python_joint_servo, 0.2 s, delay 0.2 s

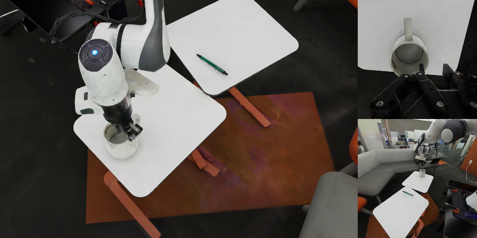R joints -5 57 -36 -85 44 132 29, 603 -392 154, 6 0 -100, 100 5 6, 39. Camera 1002 -605 1076, -31 33 -89, 74 67 0
arm.servo_j([-0.088, 1.003, -0.632, -1.477, 0.760, 2.298, 0.505])
arm.gripper.move(0.039)

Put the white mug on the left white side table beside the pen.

arm.servo_j([-0.107, 1.061, -0.603, -1.449, 0.784, 2.330, 0.479])
arm.gripper.move(0.038)
